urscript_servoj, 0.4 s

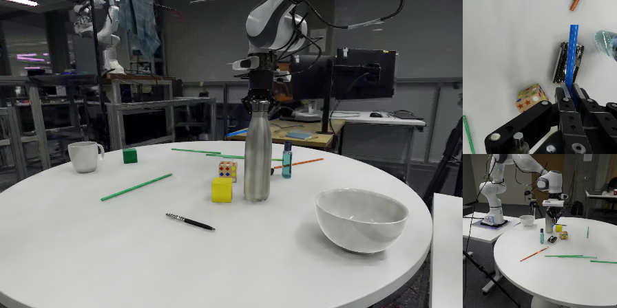R joints -16 26 2 -103 1 130 -107, 637 -148 167, 3 2 -100, -100 -4 -3, 7. Camera 196 605 285, 57 -78 -24, -81 -59 0
servoj([-0.2719, 0.4462, 0.0398, -1.8024, 0.0239, 2.2637, -1.8618])
rq_move(236)

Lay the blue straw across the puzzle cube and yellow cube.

servoj([-0.2153, 0.5445, 0.0733, -1.6964, -0.0483, 2.2345, -1.9264])
rq_move(254)
